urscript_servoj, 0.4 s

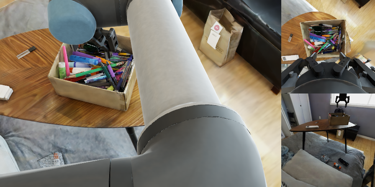R joints -205 -71 91 -110 -90 25, 609 -130 195, 0 0 -100, -76 -65 0, 85. Camera 148 -1 788, 42 -25 -87, -52 -85 0
servoj([-3.5705, -1.2376, 1.5836, -1.9154, -1.5675, 0.4340])
rq_move(0)

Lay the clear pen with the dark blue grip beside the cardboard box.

servoj([-3.5271, -1.0991, 1.4353, -1.7626, -1.7620, 0.5696])
